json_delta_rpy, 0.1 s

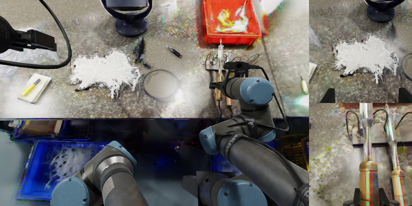R 443 -283 96, 53 -4 -85, -8 -100 0, 28. L 379 313 416, 47 -2 -88, -1 -100 2, 87. Camera 84 -3 769, 37 2 -93, 2 -100 -1

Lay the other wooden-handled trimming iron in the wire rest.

{"right": {"position": {"x": 0.0, "y": 0.6, "z": -7.3}, "rotation": {"roll": 0.2, "pitch": 0.7, "yaw": -0.1}, "grip": 0.00}}
